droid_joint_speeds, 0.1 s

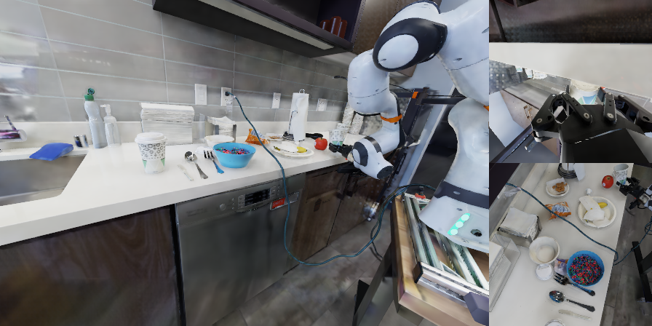R joints 33 48 -47 -153 -142 99 -150, 419 -345 50, 69 -72 7, 72 69 -3, 68. Camera 249 741 259, 57 -74 -36, -77 -63 8

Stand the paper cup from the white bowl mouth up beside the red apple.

[0.06, 0.09, 0.06, -0.04, 0.12, -0.03, 0.06, 0.23]
